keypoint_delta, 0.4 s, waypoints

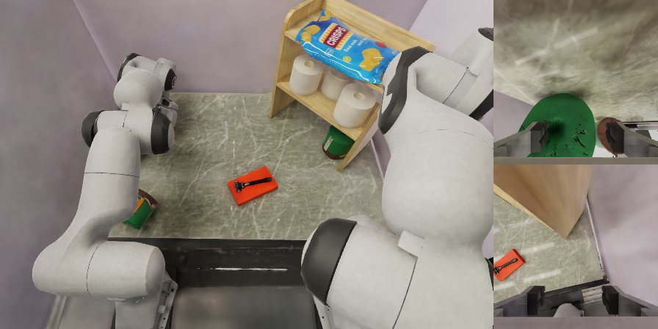R 443 557 429, -1 100 0, 97 1 -23, 60. L -384 886 687, -30 57 -77, 94 1 -35, 59. Camera 952, 2 86 51, 100 -3 0

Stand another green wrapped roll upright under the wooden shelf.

R500500500504500499496500501 L502506475490498501501500503
